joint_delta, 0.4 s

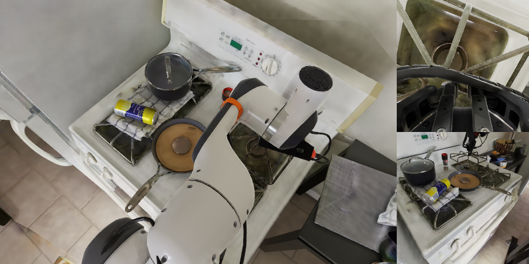R joints -16 42 4 -64 -2 110 -22, 751 -169 86, 7 1 -100, 15 -99 0, 15. Camera 328 -118 827, 40 21 -89, 47 -88 1

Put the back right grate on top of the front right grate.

R501506500523499487501485
